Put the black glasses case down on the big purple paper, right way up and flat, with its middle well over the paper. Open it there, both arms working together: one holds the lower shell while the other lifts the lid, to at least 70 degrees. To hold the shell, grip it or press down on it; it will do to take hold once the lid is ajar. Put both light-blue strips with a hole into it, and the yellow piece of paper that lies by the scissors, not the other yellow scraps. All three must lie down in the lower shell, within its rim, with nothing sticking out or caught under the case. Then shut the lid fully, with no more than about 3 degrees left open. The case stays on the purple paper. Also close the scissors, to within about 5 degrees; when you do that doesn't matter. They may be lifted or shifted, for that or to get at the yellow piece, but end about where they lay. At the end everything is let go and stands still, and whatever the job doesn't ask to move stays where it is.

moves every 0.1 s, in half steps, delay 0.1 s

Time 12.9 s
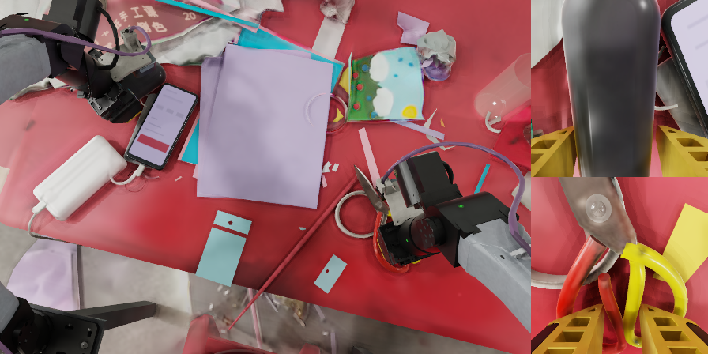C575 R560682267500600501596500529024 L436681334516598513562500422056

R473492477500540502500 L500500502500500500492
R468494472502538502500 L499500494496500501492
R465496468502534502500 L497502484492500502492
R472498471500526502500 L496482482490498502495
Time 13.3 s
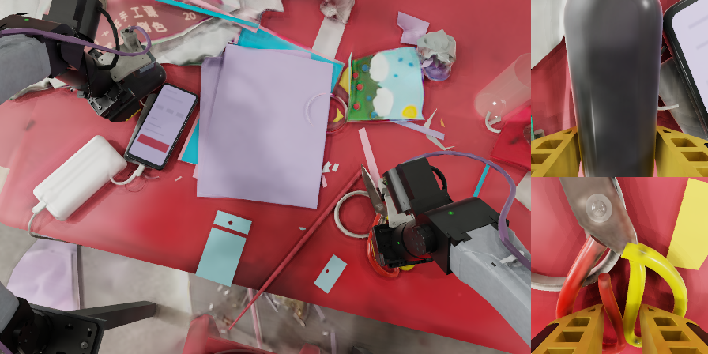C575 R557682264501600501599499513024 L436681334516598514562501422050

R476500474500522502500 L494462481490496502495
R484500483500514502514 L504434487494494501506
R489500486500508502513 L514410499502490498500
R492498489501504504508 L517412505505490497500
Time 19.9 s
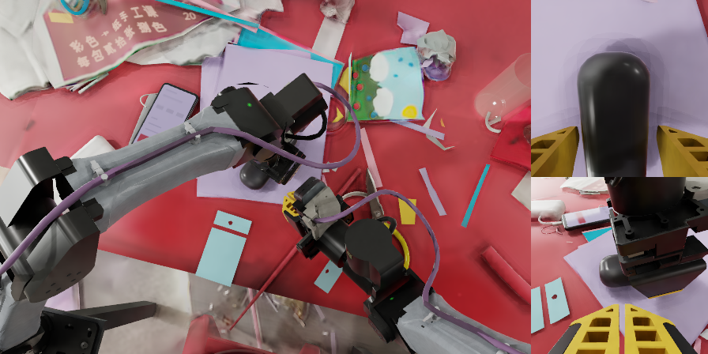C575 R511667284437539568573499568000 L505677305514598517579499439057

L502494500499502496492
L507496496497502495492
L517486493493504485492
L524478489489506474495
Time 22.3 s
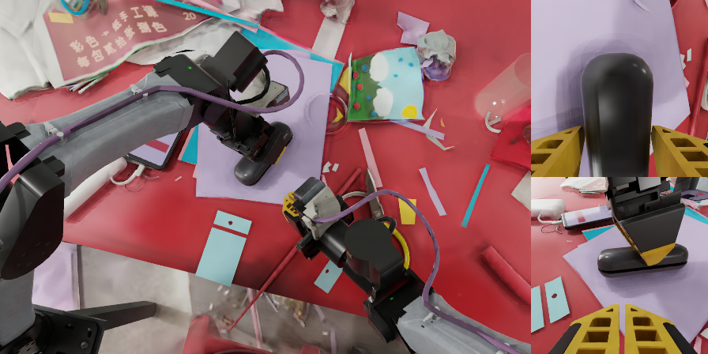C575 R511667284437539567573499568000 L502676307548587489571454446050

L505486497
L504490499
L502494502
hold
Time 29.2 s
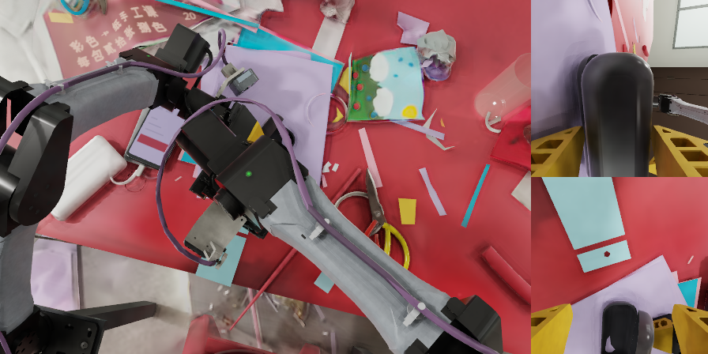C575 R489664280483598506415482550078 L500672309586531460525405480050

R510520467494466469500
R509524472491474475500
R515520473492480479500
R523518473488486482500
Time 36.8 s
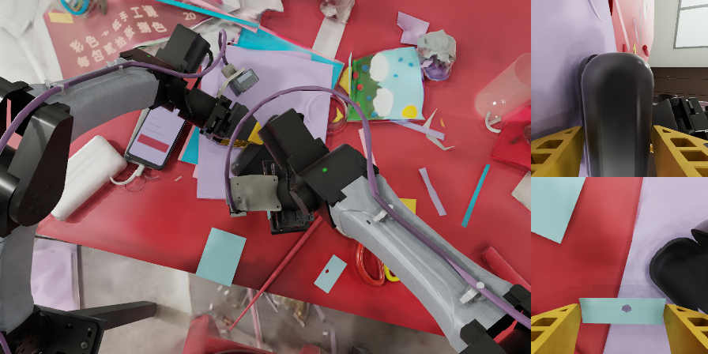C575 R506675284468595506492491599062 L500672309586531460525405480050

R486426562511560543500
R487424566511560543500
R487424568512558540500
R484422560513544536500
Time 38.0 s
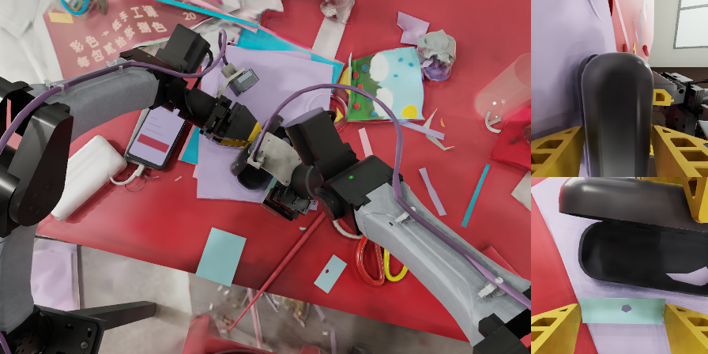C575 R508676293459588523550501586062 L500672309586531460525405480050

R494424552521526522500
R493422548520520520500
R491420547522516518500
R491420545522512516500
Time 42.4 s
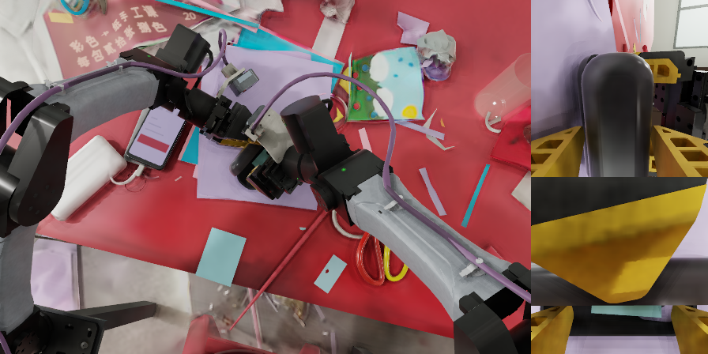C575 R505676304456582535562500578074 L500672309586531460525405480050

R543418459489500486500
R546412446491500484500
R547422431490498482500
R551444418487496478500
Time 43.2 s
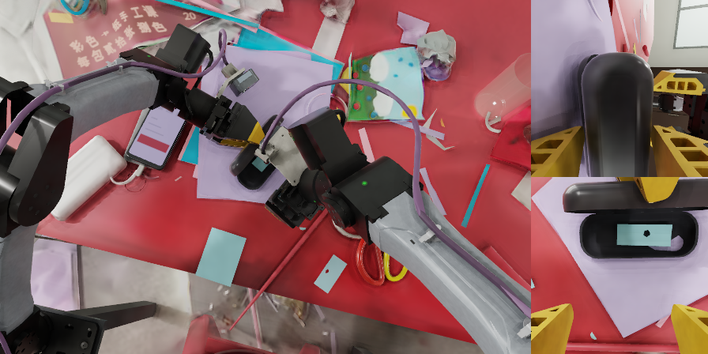C575 R514667288470592524563500578074 L500672309586531460525405480050

R560486394478496472500
R562484392478496472500
R562484392478498472500
R564486391478498472500
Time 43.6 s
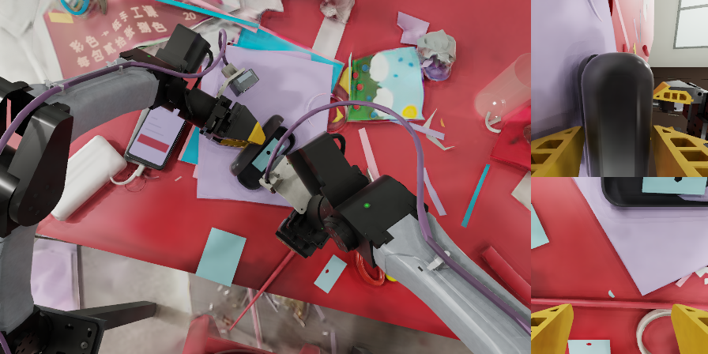C575 R519667277480597516561500579074 L500672309586531460525405480050

R563486389476500472500
R557486399480500473500
R551486408483498477500
R545500421486498480500
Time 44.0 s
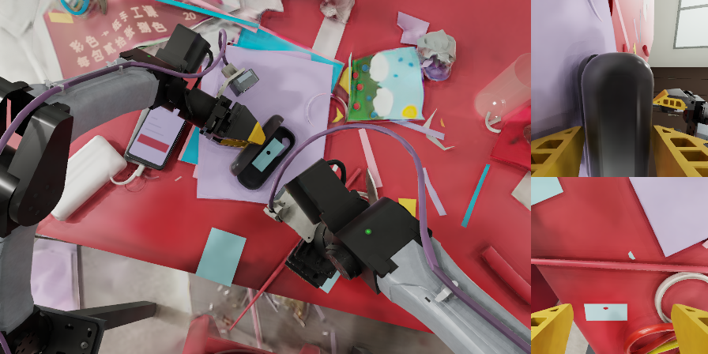C575 R523667265489599509559500580074 L500672309586531460525405480050

R544510434489500484500
R540518445489500486500
R534514454492500489500
R528506466495500493500
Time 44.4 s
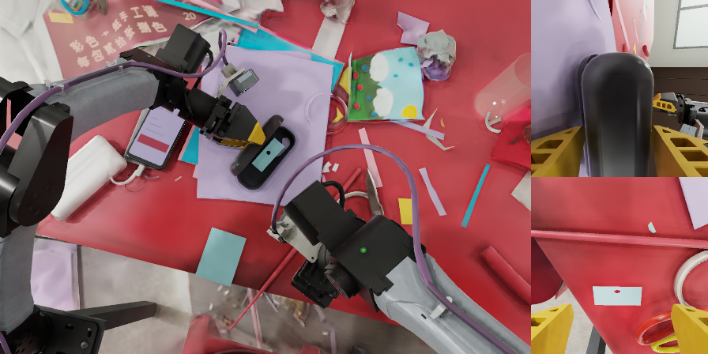C575 R526670258495600504559500581074 L500672309586531460525405480050

R525504473496500493500
R522504475497500495500
R520504478497500495500
R522508475497500495500
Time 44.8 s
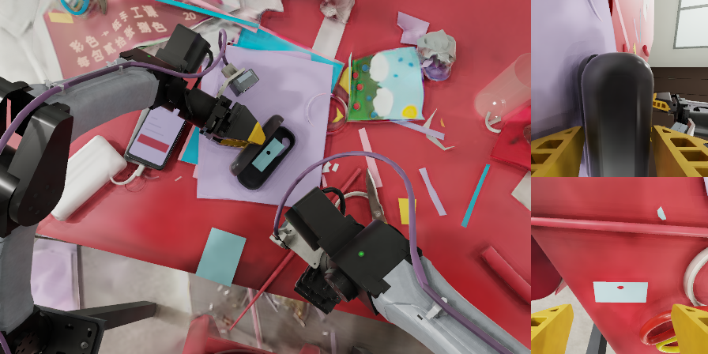C575 R528673256497600502559500581074 L500672309586531460525405480050

R520506478497500495500
R520504478497500495500
R518498480497500495500
R518496480497500495500
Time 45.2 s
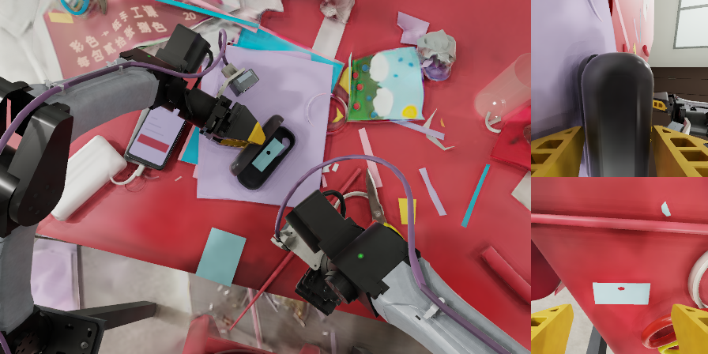C575 R528674256497600502559500581074 L500672309586531460525405480050

R518496480497500495500
R518496480497500495500
R517494482
R512490487
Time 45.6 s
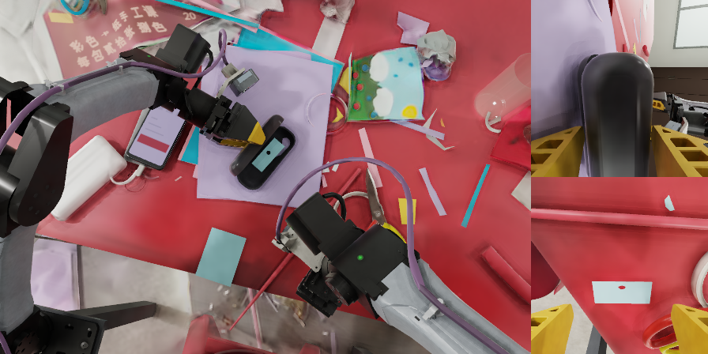C575 R529675255498600501559500581074 L500672309586531460525405480050

R508490490
R507494493
R509500492
R507502493
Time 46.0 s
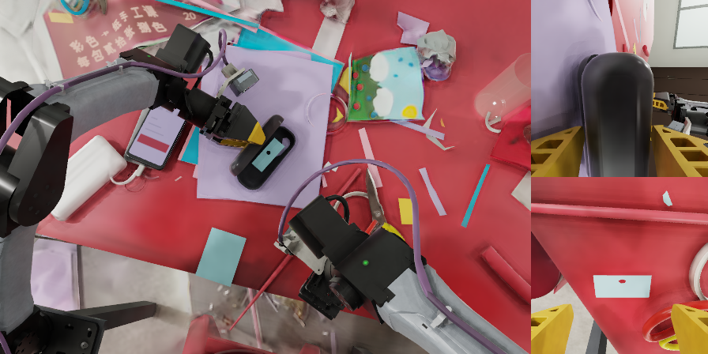C575 R529673254498600502559500581074 L500672309586531460525405480050

R503502495
hold
hold
hold
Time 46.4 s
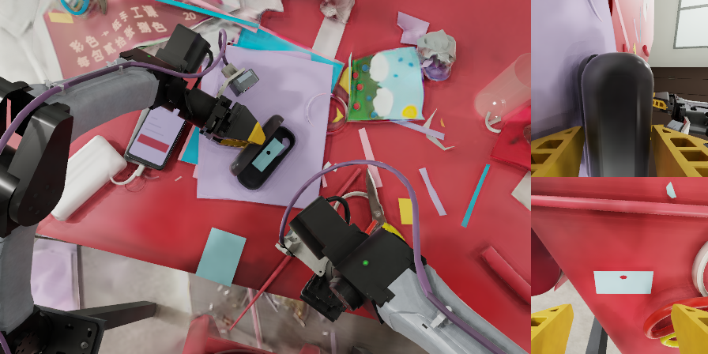C575 R530673253499600501559500581074 L500672309586531460525405480050

hold
R494512509500500502506
R489524518503500504506
R489538518
R491552518502502502500
R491556516
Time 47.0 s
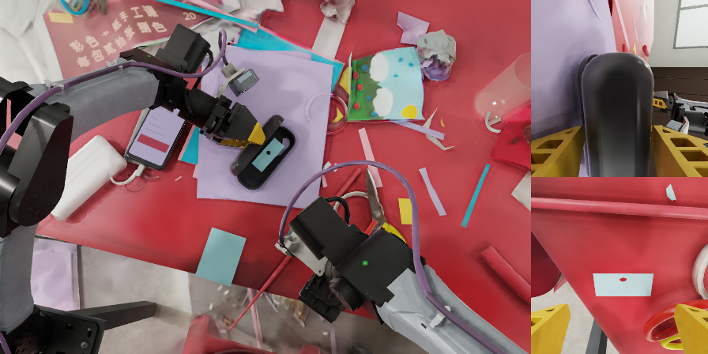C575 R530675253499600501559500581079 L500672309586531460525405480050

R491552516
R491546518
R491542516502502502500
R493540514
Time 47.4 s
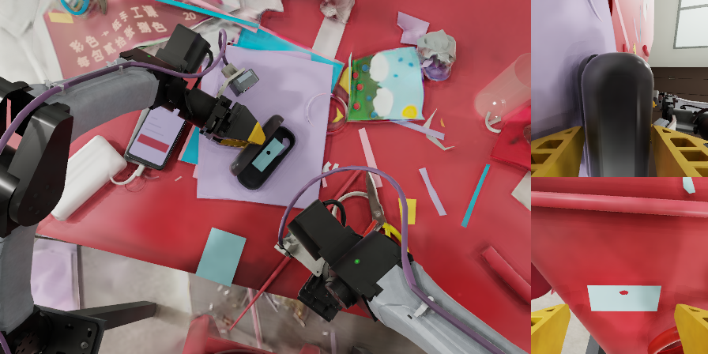C575 R530680253499600501559500581079 L500672309586531460525405480050

R495538513
R494530511500500500500
R492524512
R492522512500500502495
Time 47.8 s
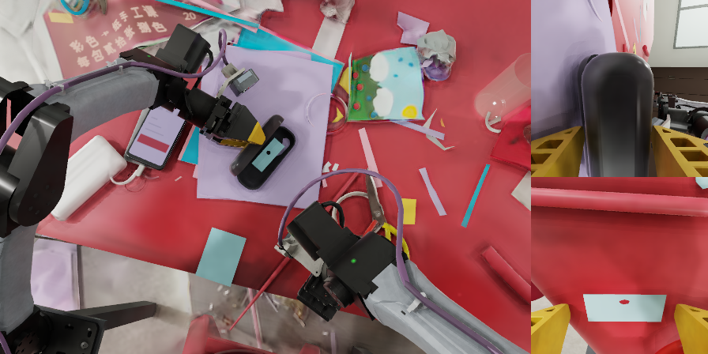C575 R530683253500600500559500581079 L500672309586531460525405480050

R492522512500500502495
R492522512500500502492
R492522512500500502492
R492522512500500500492
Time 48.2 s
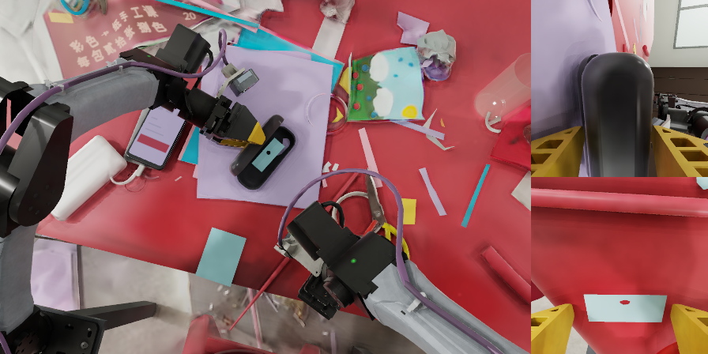C575 R530683253499600500559500581071 L500672309586531460525405480050

R496522509500500500492
R496520509500500500492
R497516507500500500492
R499516504500500500492
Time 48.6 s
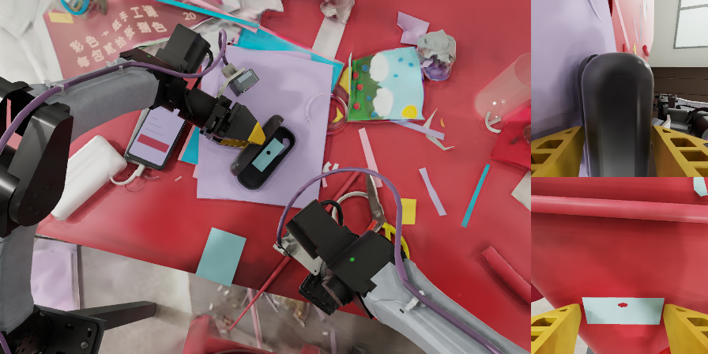C575 R530683254499600500559500581061 L500672309586531460525405480050

R499514504500498498492
R499514504500500498492
R499514504500500498495
R499514504500500498506
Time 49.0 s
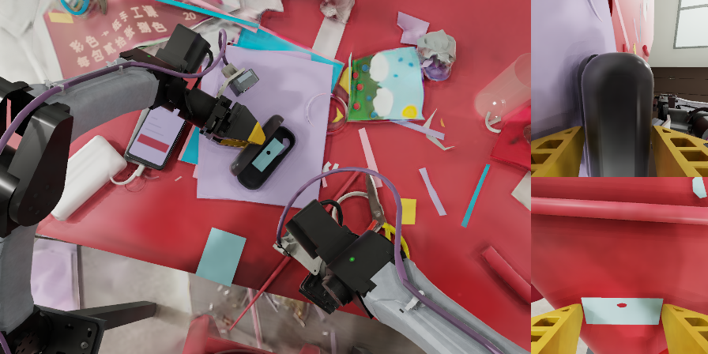C575 R529683254499600500559500581059 L500672309586531460525405480050

R501514504
R501514504
R501516504
R499516504
R505514497497500496500
R514514487493500493500
R519484484490500492500
R523454481490500490500
R507414495495498497500
R490376512505498507500
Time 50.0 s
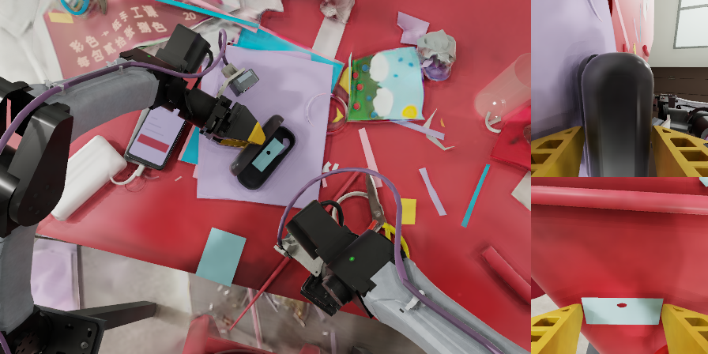C575 R530682252501600498559501581059 L500672309586531460525405480050

R471376540516498519500
R468390553521498524500
R476420544515498522500
R478448551515498522500
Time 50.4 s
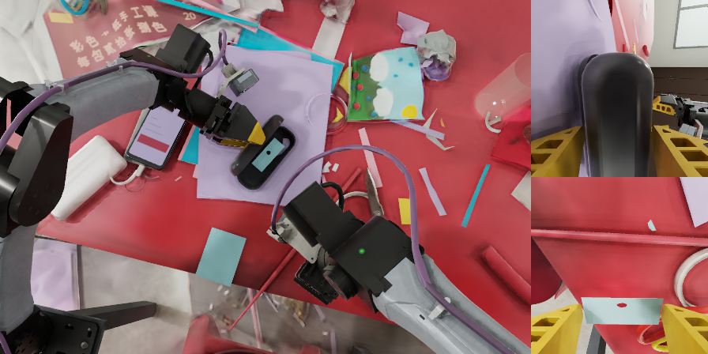C575 R526669259495600505559499581059 L500672309586531460525405480050

R470464563515498525500
R459470578521498533500
R447472592524498536500
R442472595526496538500
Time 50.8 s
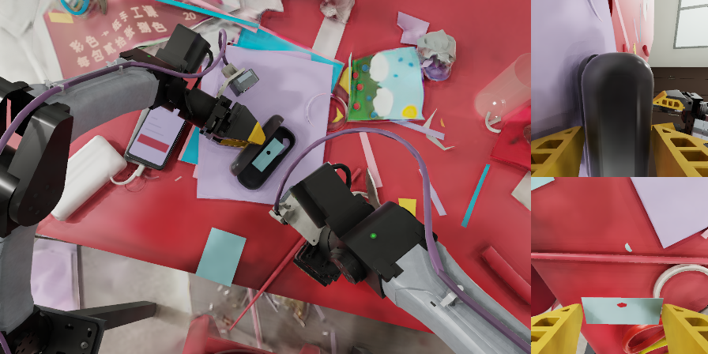C575 R525668267489599511561498579059 L500672309586531460525405480050

R438468598526496540500
R439464600529496541500
R439460602529496541500
R439458602530494539500
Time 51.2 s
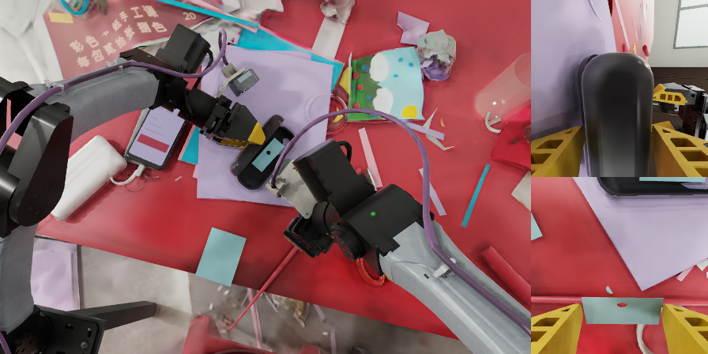C575 R519669278477595520562499578059 L500672309586531460525405480050

R442456595530494537500
R449454580527494533500
R455456570524494530500
R460456565522494528500
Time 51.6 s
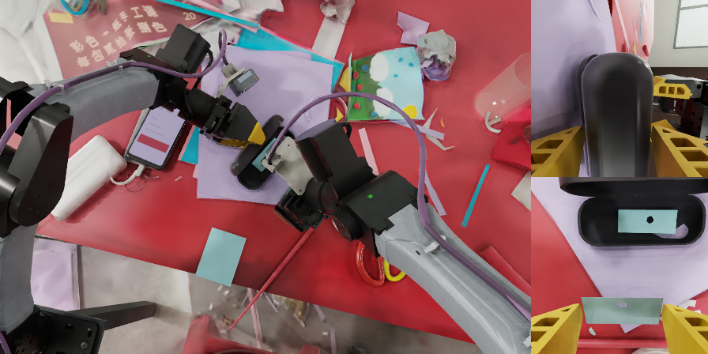C575 R515670288467590528563499578059 L500672309586531460525405480050

R464456562520496527500
R466456556519496525500
R467456549516496521500
R468460545516496519500
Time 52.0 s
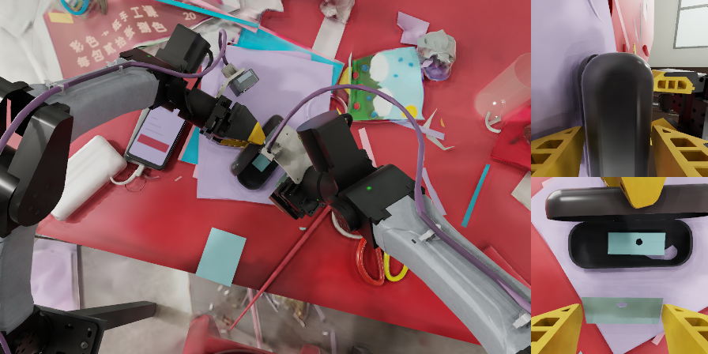C575 R513670293463587532564499577059 L500672309586531460525405480050

R472464542514496518500
R475468540514496518500
R477468537511496516500
R477462535513496516500
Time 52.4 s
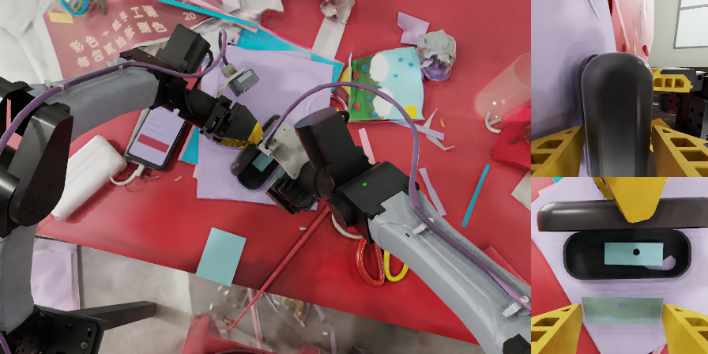C575 R511671296461586533563499577059 L500672309586531460525405480050

R478460531511496516500
R479456529511496516500
R479456527511496516500
R481456526511496514500
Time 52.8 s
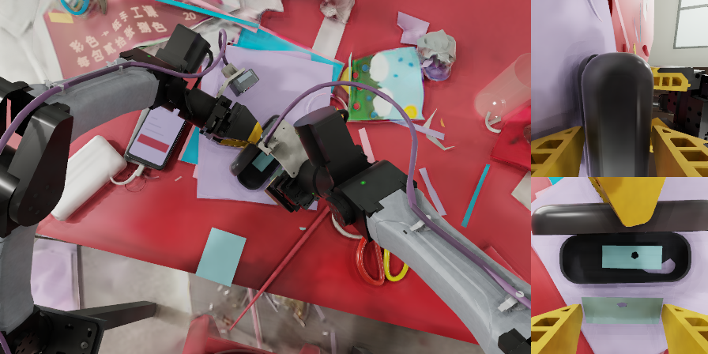C575 R511672297461586533563499577059 L500672309586531460525405480050

R481458526511496514500
R484462524511498512500
R489472515508498509500
R493484505505498505500
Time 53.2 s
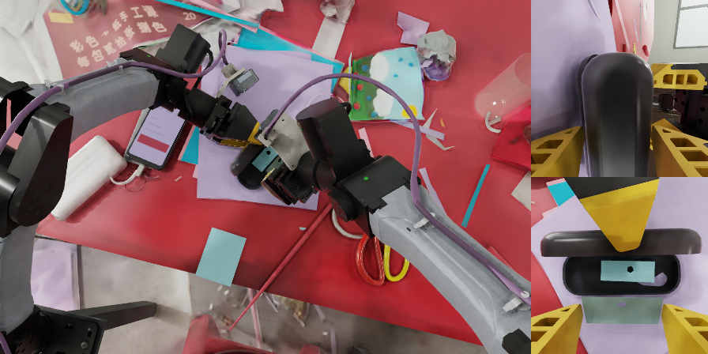C575 R509668299456583536563500578059 L500672309586531460525405480050

R496488501
R498490500
R500492500
R502492500
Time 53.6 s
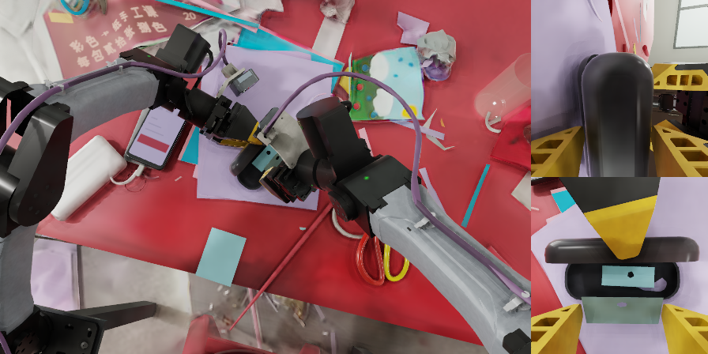C575 R508668300455581536563500578059 L500672309586531460525405480050

R502492500
R502492500
R502494500
R502494500
R502494500
R502494500
R502494500
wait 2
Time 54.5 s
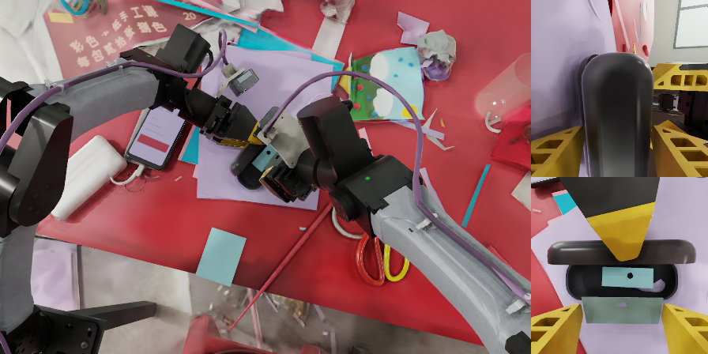C575 R508667300454581537562500578059 L500672309586531460525405480050

hold
R502504498
R502504498
R502504498
R502504498
R502504498
R502504498
R496508503
R491512508
R484520513
R476528521
R469534527
R467546527
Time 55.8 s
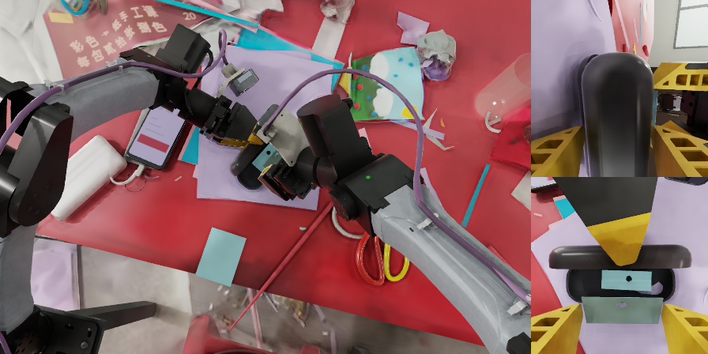C575 R507666301454580538562499578059 L500672309586531460525405480050

R473554518
R478556511
R479550508
R481548506
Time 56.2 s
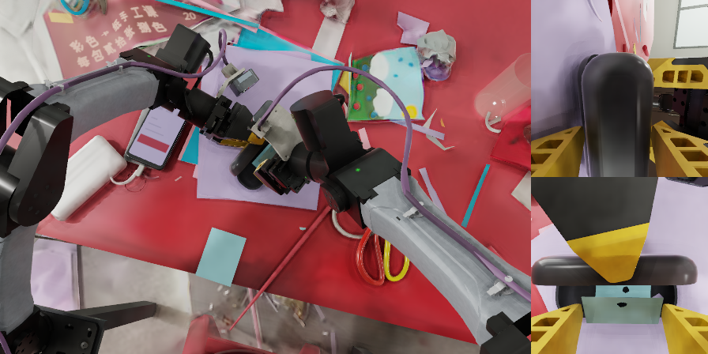C575 R506669304454580538562499578059 L500672309586531460525405480050

R484548503
R486550501
R487550498495500495500
R489552494493500495500
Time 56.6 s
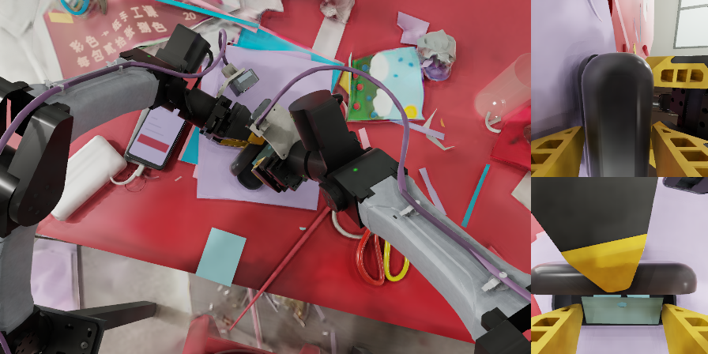C575 R505669305453579539562498578059 L500672309586531460525405480050

R490552492491500494500
R491550494493500495500
R491548494493500495514
R491548494493500495513
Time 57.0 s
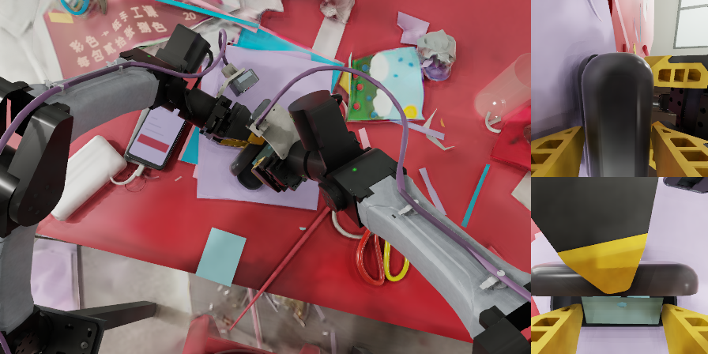C575 R505670305453579539562498578061 L500672309586531460525405480050

R497548484488500492509
R506536478488498490500
R517498474489494488500
R530472465487490484500
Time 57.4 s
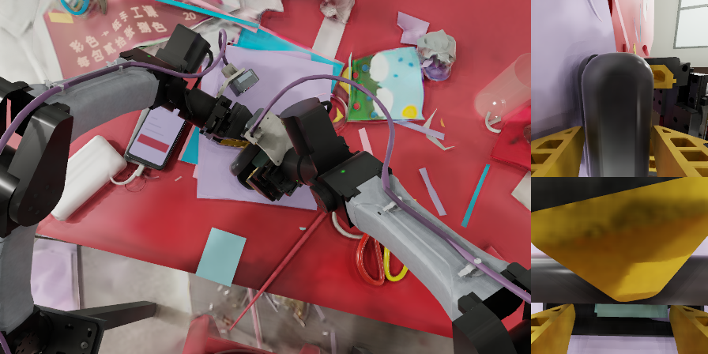C575 R504677303454582535561500579071 L500672309586531460525405480050

R542440465490484482500
R547404472498480482500
R567408466498476480500
R585418469500476480500
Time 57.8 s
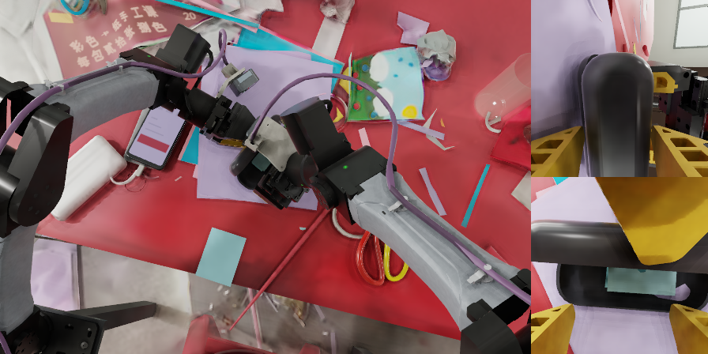C575 R507674299459587527555500584071 L500672309586531460525405480050

R602444467495476476500
R604466461491474475500
R603476455489472474495
R602474451489472474495
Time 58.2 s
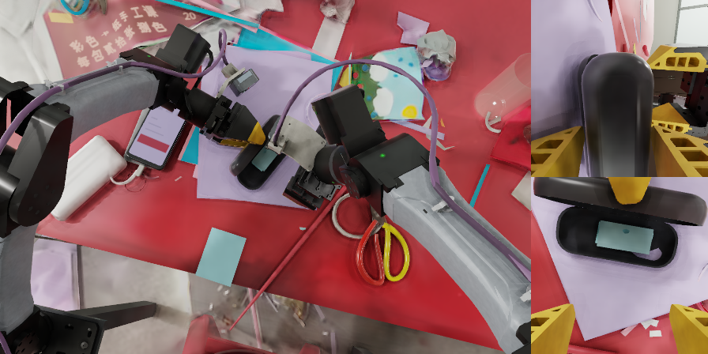C575 R519669297465591523546496589070 L500672309586531460525405480050

R602470449491472473495
R605470446491472473500
R607474444488472472500
R608480439486472470500
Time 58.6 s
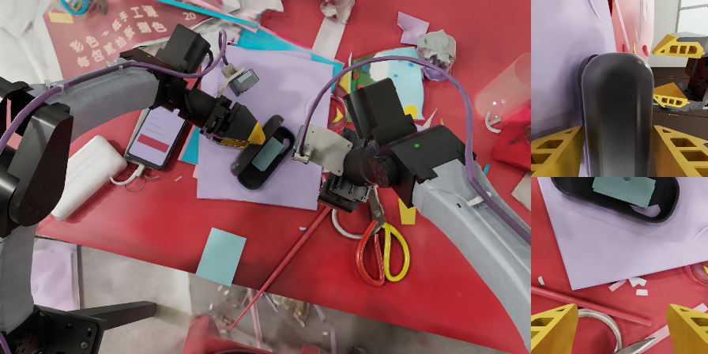C575 R531667294473595517534493594066 L500672309586531460525405480050

R610484437484472471500
R609484435484472471500
R609482435484472471500
R607480434484472471500
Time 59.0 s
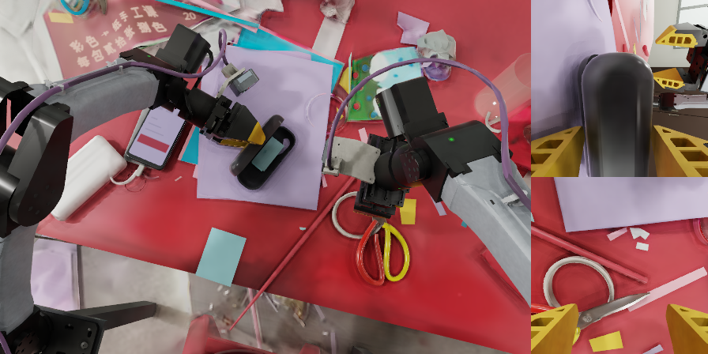C575 R545667290483598511522493597066 L500672309586531460525405480050

R603478443488474472500
R596478450491476475500
R573478457492482481500
R558494456491488485500
